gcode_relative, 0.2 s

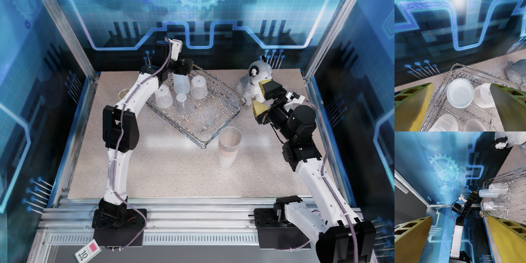R 333 -195 344, 87 49 0, 0 0 -100, 93. L 620 92 222, 81 -28 -51, -33 -95 1, 92. Camera -173 3 961, 51 1 -86, 0 -100 -1

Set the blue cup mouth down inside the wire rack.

T1 G91 G1 X0.0 Y0.0 Z0.0 A0.0 B0.0 C0.0 S93.0
T2 G91 G1 X-0.2 Y0.3 Z0.5 A0.0 B0.0 C0.0 S92.5
